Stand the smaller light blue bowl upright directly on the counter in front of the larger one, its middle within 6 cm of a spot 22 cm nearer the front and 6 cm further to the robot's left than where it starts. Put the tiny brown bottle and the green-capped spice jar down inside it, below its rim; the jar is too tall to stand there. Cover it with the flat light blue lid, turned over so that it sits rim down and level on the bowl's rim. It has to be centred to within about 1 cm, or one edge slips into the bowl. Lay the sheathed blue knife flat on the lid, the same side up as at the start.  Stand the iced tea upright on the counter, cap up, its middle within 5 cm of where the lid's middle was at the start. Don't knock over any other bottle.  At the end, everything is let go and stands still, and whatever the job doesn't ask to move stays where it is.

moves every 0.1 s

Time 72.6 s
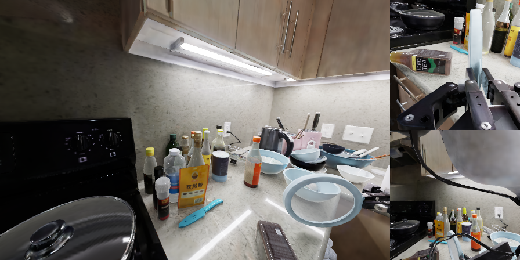C511 R618562322401509513512491599014e654451265

R500498507424510513490
R500497508423510513490
R500497508423510513490
R500498508422510513490
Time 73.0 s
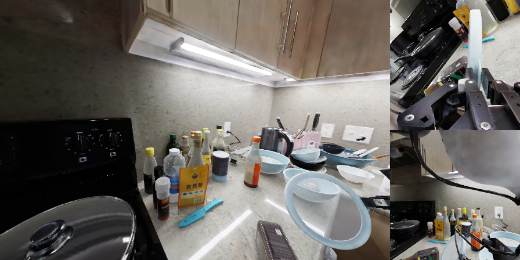C511 R618562322401509513516563576014e653451265

R500498508422510513490
R500498509422510513490
R511498520444513512490
R521499532467516510490
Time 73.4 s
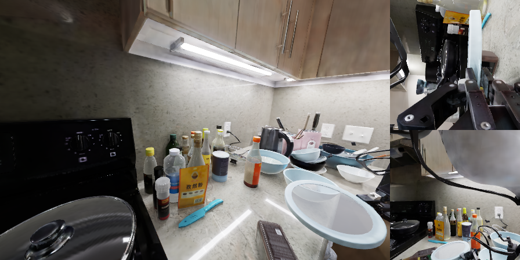C511 R619561323402509516510599509014e653451266

R530499541486518507490
R535500545495519506490
R538502547498519506490
R538503547500519506490
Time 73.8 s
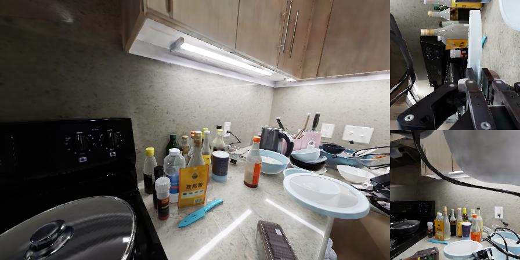C511 R626560332405508529508600499014e654451266

R539504548501518505490
R539505547501518505490
R538505545501517504490
R530506536501514504490
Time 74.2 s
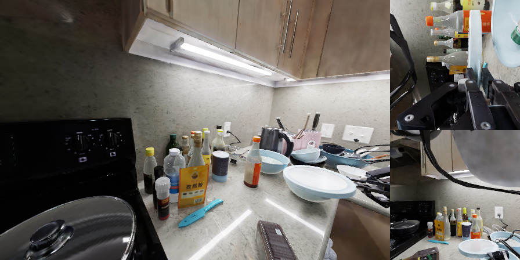C511 R637560344411504546504600499014e657454268

R527506532501512503490
R524507529501511503490
R523506528501510502490
R521507526501510502490
